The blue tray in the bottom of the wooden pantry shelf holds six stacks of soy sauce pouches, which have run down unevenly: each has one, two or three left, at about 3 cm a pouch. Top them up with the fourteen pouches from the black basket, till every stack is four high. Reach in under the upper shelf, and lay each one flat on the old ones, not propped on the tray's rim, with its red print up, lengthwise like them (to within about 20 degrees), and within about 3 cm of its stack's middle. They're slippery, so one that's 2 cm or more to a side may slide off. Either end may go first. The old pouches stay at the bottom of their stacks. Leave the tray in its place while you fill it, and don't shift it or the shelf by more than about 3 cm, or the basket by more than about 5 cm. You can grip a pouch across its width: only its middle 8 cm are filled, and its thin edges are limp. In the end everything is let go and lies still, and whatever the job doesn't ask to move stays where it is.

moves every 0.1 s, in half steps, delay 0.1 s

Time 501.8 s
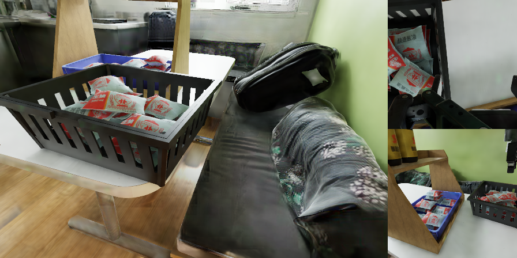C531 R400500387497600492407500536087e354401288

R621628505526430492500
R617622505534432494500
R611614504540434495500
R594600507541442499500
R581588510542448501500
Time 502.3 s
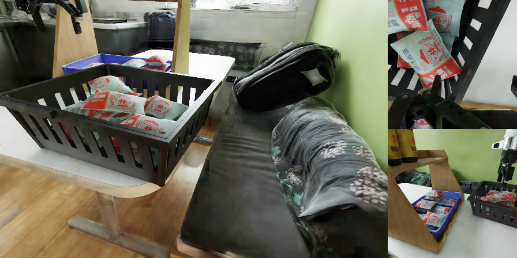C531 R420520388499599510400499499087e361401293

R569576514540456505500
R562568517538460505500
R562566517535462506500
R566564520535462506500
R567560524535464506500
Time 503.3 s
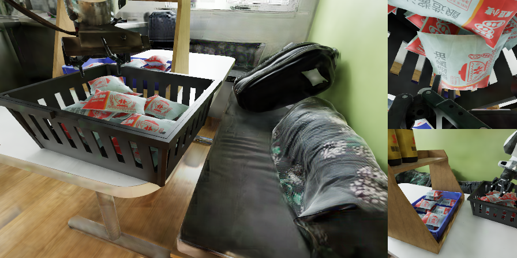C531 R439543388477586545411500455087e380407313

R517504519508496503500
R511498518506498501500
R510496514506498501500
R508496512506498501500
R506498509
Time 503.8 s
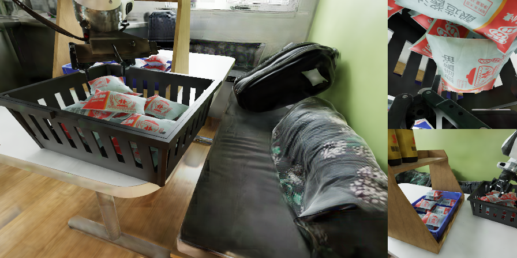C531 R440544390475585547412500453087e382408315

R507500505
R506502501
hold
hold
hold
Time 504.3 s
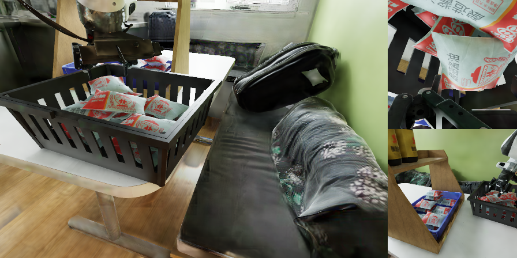C531 R442544390474584548412500452087e383409316

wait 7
R495504503497500504500
R493512505495498505500
R490526510495500505500
R491542515
R491554517
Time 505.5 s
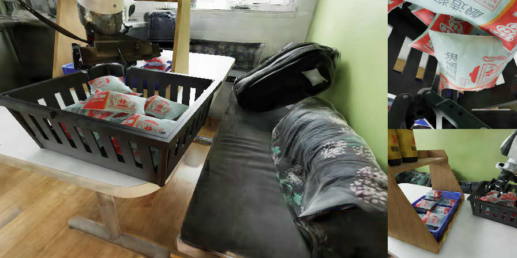C531 R440545391473584547413499451087e384410317

R495558519
R499556516
R506550513
R508540510
R509532508
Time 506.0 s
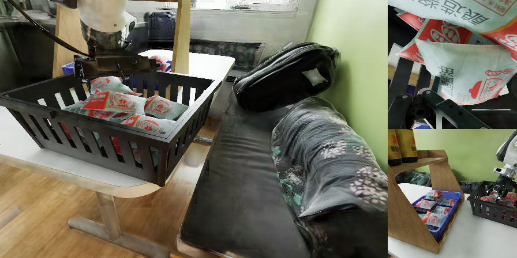C531 R437553394470583547413496452087e386413323

R508528503
R508522501
R508518499
R508514499
R509512497
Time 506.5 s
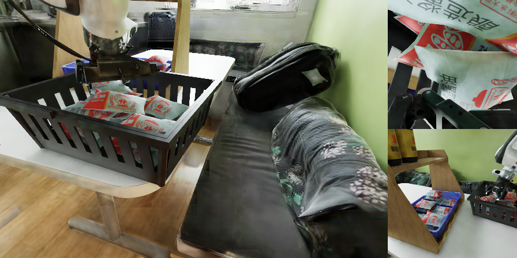C531 R437555395470583547413496452087e387414325

R509512497
R509510497
R509508497
R506506499499500496460
R504504501500500498460
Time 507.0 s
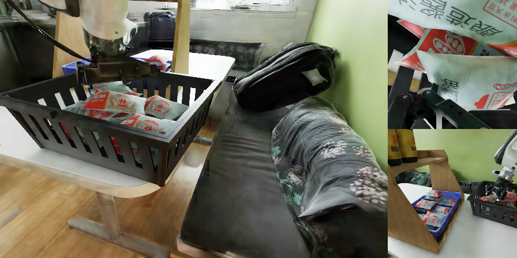C531 R438557395472584546412497452085e388415325

R502500500500500500460
R494502497500500502460
R493504495500498502460
R493502495500498502460
R495490495500498502460
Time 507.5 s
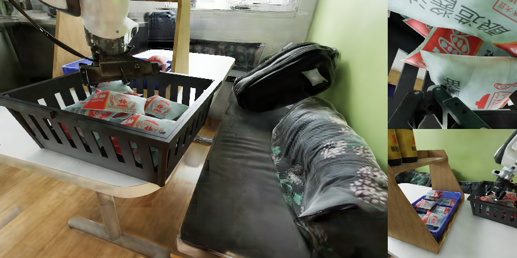C531 R439556396473584547412498452071e388414325

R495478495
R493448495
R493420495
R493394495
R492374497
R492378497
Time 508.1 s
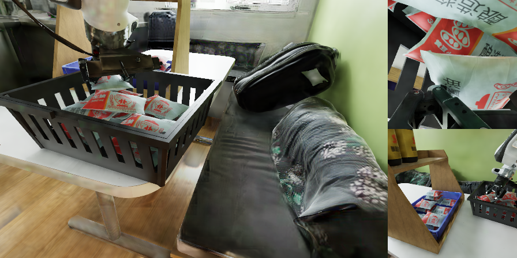C531 R439552396473585545413498451071e386413323

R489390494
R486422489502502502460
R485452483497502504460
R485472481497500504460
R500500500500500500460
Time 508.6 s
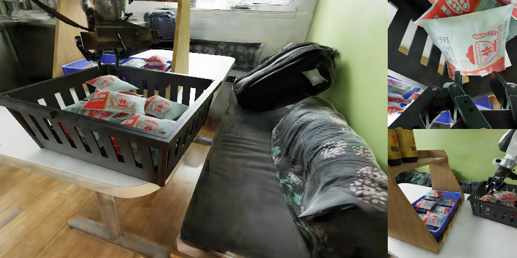C531 R440539397474584548412500452038e382408316

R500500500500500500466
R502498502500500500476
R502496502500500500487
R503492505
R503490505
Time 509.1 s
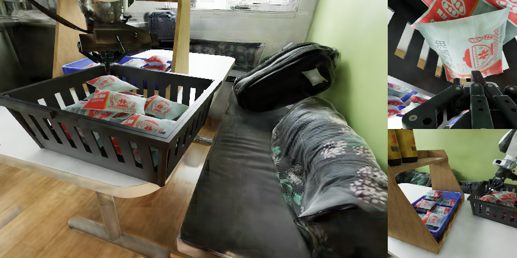C531 R439540396473584547412499452000e382408316

R503488505
R503488505
R508492503502494500540
R510494502502488502540
R515502497499478508540
R522512492496468511540
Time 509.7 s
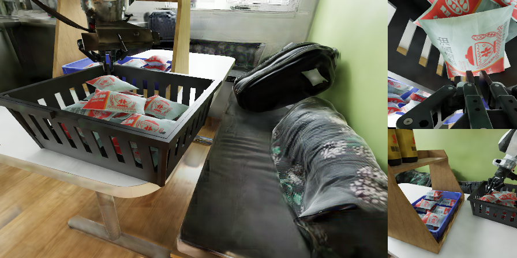C531 R440539397472584547414499450018e383409316

R529520487494464513540
R533526484493462515540
R529524485492468513540
R527522487492472511535
R518514489495482507525
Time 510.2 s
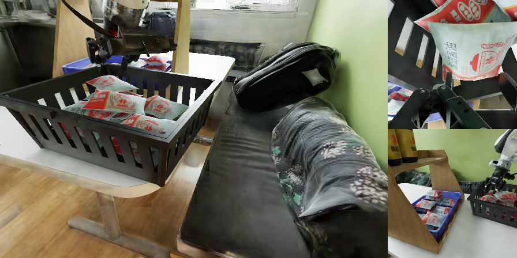C531 R443541396458582540425493435067e389413322

R512508492495488503515
R506502489495492503505
R504498489495494503500
R502496486495494503500
R502496486496494501500
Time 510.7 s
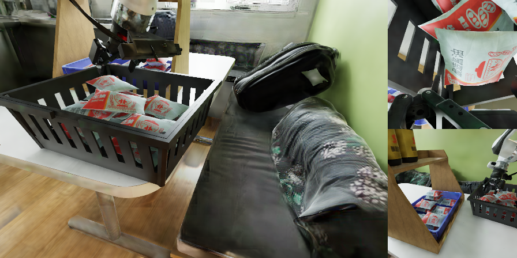C531 R444543397455582536428491431087e392416324

R504498489
R503498492
hold
hold
hold
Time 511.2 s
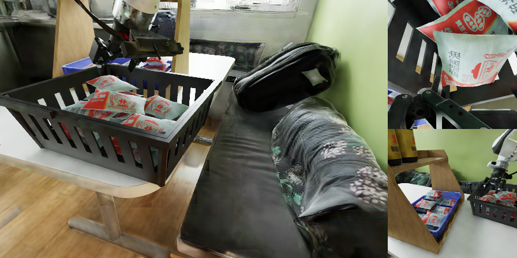C531 R445543395454582534430490429087e392416324

hold
hold
hold
R491508503504504501500
R485516505508506499500
R479524506510508500500
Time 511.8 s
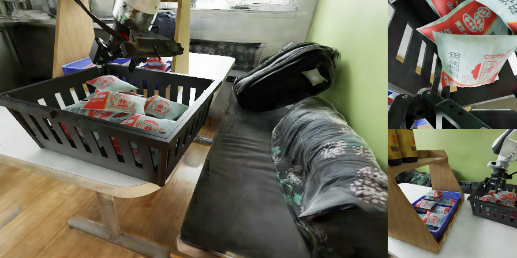C531 R444543395454582534430490430087e392416324

R476528508514510499500
R477540512515508497500
R479548515511506496500
R481552515509504496500
R483554517507504495500
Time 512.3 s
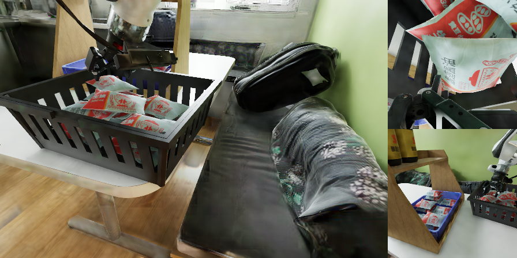C531 R440548396453580538428491431087e393417326

R487548516507504493500
R489542514507504493500
R494532511507504493500
R497524508507504495500
R499518506507504495500
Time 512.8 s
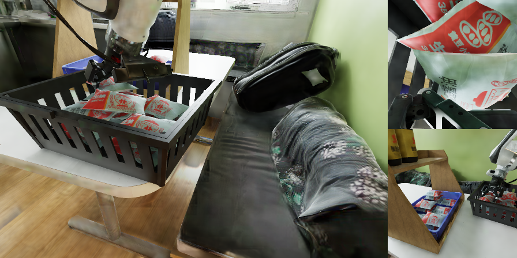C531 R437556399453579539428491431087e394420329

R501514506507504493500
R503510507505504493500
R503508505505504493500
R501506504505504495500
R502506502505504495500
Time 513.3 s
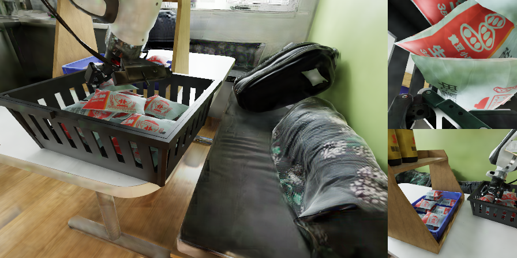C531 R437557399453579539428491431087e395421330

R502504502505504495500
R502504500505502495500
R498502498503502496460
R498502498502500498460
R500500500502500498460
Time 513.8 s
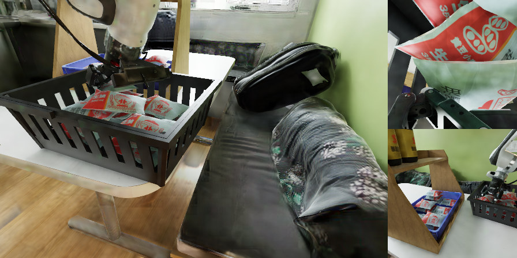C531 R437557399455579541427493432079e395421330

R502500500500500498460
R504500503500500498460
R504500503500500498460
R504486503500500498460
R504474503
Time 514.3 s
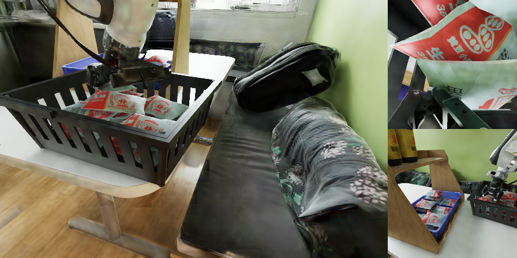C531 R437557399455579541427494432071e394420329

R504444503
R504416503
R502392500
R497376495
R490384490
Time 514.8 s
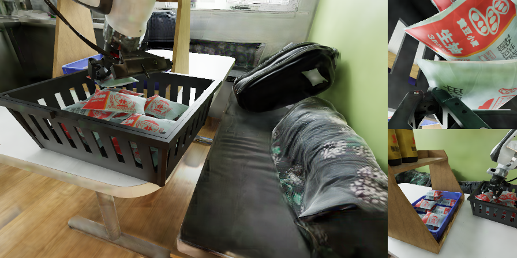C531 R439551401458580543426497432071e392418327

R484400485497498506490
R481428480495498507490
R482452478494498509490
R483468479494498509490
R485474481494498509490
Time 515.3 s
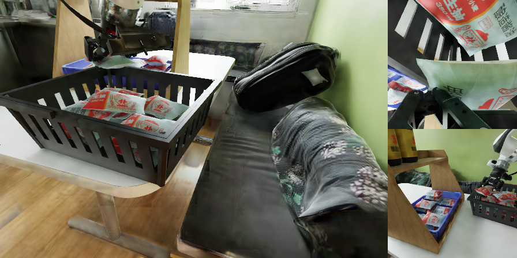C531 R439540402459580544426499433071e388413321

R487474481494498509490
R489472484495498507490
R492472488497498508490
R493476495
R494486499
